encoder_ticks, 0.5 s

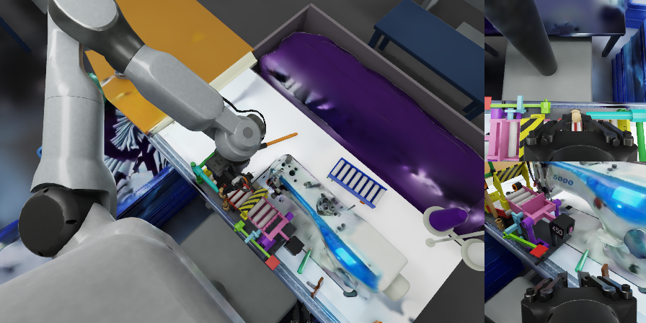R joints -14 -8 -98 132 37 15 20, 204 -196 124, 55 51 -66, 68 -74 0, 18. L joints 132 43 -79 -123 1 -22 64, 255 172 205, -26 -1 -97, -3 100 0, 14. Camera 137 -34 1086, 24 25 -94, 73 -69 0
1889,1958,930,3548,2468,2213,2272,18,3545,2532,1149,645,2057,1803,2772,14

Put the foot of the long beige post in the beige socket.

1889,1958,930,3548,2468,2213,2272,19,3556,2535,1152,651,2068,1804,2765,0
